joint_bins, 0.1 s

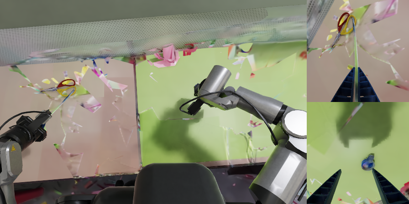R joints -82 -60 83 -93 103 -73 10, 440 -220 91, 13 -12 -98, 68 74 0, 67. L joints 19 53 33 -111 -114 -70 -35, 322 514 126, 55 1 -83, -60 -69 -40, 6. Camera 152 0 1023, 28 2 -96, 0 -100 -2

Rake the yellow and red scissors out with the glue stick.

128 128 128 128 128 128 128 172 128 128 128 128 128 128 128 0
